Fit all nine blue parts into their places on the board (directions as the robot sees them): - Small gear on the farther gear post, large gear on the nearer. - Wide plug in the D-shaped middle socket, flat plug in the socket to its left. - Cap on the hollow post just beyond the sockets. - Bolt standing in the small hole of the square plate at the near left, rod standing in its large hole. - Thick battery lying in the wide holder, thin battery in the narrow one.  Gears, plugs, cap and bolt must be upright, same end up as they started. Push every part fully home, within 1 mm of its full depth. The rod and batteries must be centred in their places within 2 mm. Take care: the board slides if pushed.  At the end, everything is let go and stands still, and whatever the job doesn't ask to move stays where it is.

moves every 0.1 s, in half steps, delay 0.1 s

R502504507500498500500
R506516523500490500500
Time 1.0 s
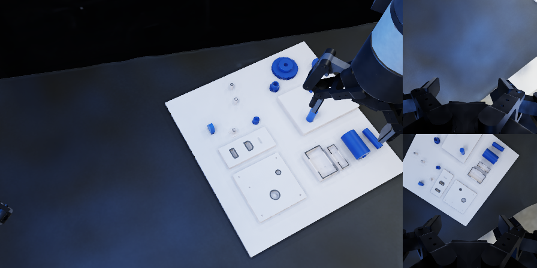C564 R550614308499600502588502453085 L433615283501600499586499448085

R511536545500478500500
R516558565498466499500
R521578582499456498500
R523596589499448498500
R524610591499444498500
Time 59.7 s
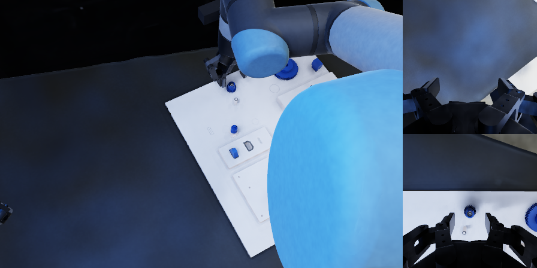C564 R520676370500600500589500546046 L433615283501600499586499448085

R707516590
R699516575
R610512536
R531508507
R500506500
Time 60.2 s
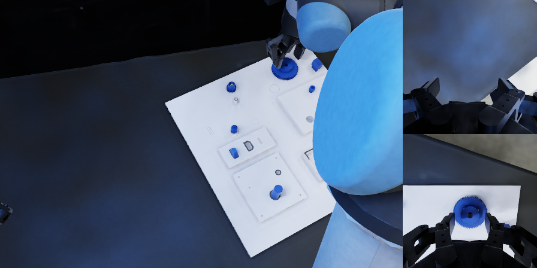C564 R551678383500600500589500546046 L433615283501600499586499448085

R500506500
R500508500
R501508498
R500504500
hold
hold
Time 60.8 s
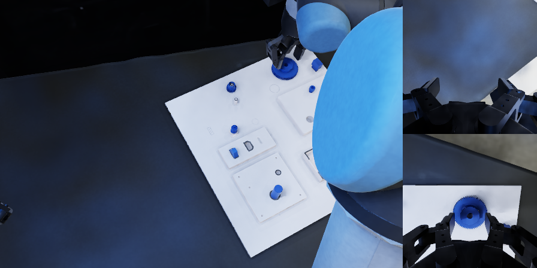C564 R551678383500600500589500546046 L433615283501600499586499448085

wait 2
R501504498
R500508500
R500508500
R500508500
R500506500
R500508500
R500506500
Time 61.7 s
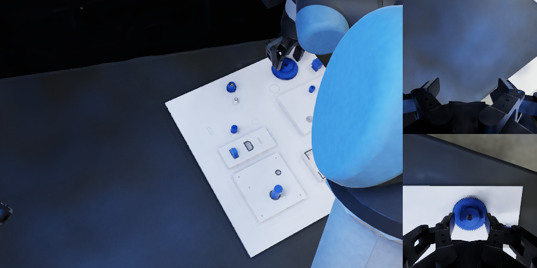C564 R551680383500600500589500546046 L433615283501600499586499448085

R501506498
R501506498
R501508498
R500506500
R500506500
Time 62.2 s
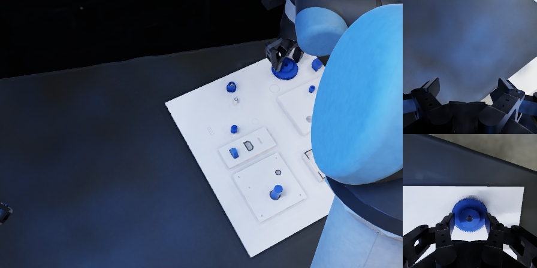C564 R551681383500600500589500546046 L433615283501600499586499448085

R500506500
R500506500
R501506498
R501504498
hold
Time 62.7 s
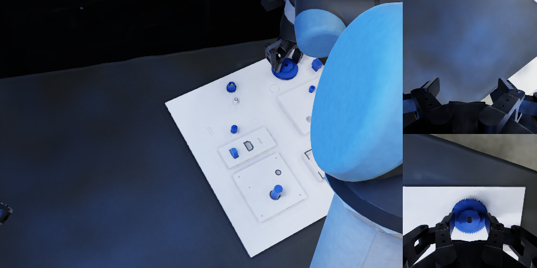C564 R551682383500600500589500546046 L433615283501600499586499448085

hold
hold
R500502500500500500460
R500500500500500500460
R500500500500500500460
R500500500500500500469
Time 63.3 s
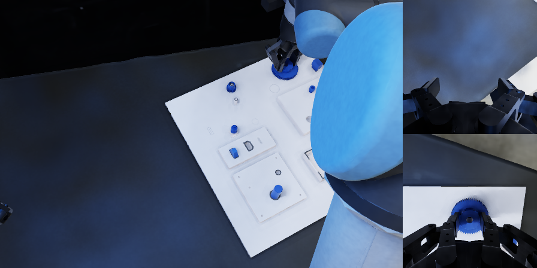C564 R551682383500600500589500546031 L433615283501600499586499448085

R500500500500500500469
R500500500500500500469
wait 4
R500488500
R500476500
R500466500
R499462502
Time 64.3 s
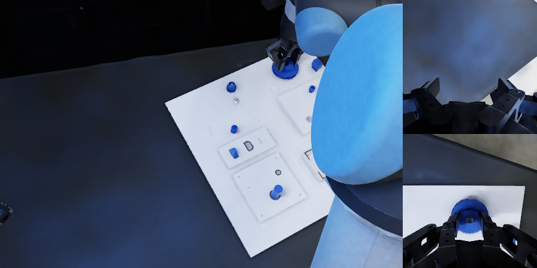C564 R551680382500600499589500546031 L433615283501600499586499448085

R499460502
R501466504
R501478504
R501486504
R499490504
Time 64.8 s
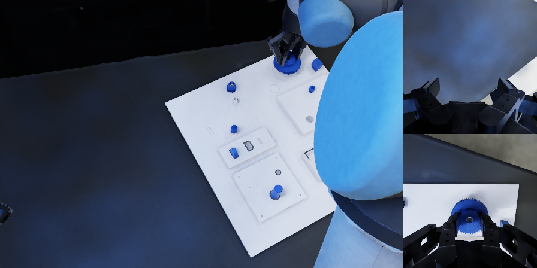C564 R551675382500600499589501546031 L433615283501600499586499448085

R499490504
R499490504
R499492502
R499494502
hold
hold
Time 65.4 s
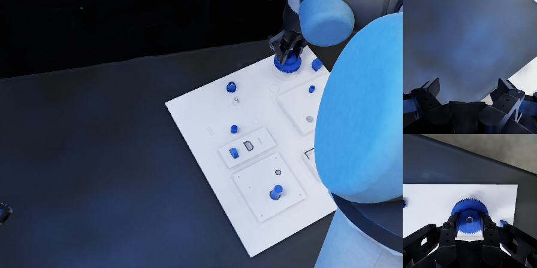C564 R551674382500600500589500546031 L433615283501600499586499448085

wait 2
R458500474
R369500414
R302500354
R322502356
R410502418
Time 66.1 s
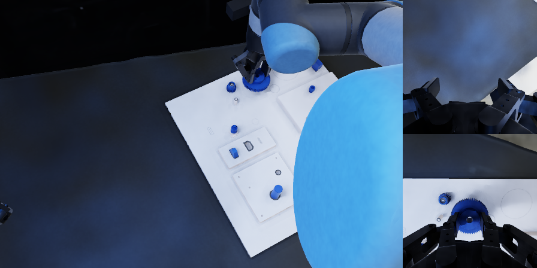C564 R524674362500600500589500546031 L433615283501600499586499448085

R476502476
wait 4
R500502500500498500490
R500504500500496500490
R500506500
R501508498
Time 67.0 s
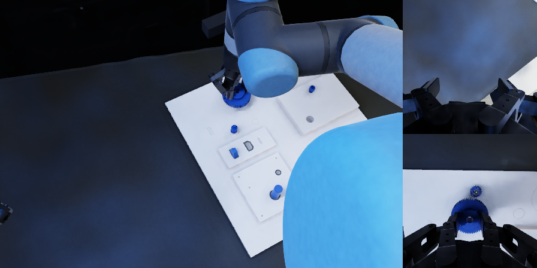C564 R521674359500600500588500547031 L433615283501600499586499448085

R501510498
R501512498
R500512500
R501512498
R501512498
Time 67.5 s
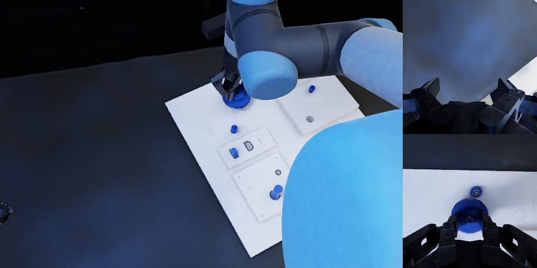C564 R521676359500600500588500547031 L433615283501600499586499448085

R501512498
R500510500
R501510498
R501510498
R500508500
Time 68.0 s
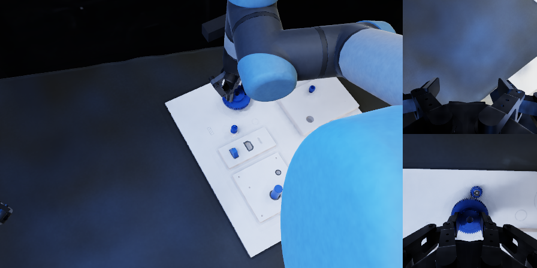C564 R521677359500600500588500547031 L433615283501600499586499448085

R500508500
R500508500
R500510500
R500510500
R500510500
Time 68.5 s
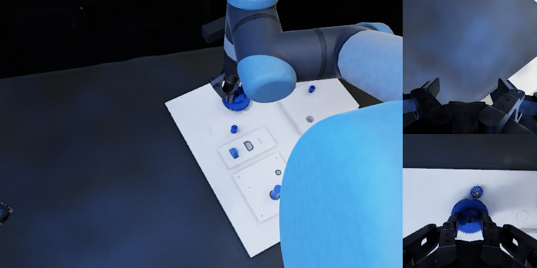C564 R521678359500600500588500547031 L433615283501600499586499448085

R500508500
R500508500
R501506498
R501508498
R501508498
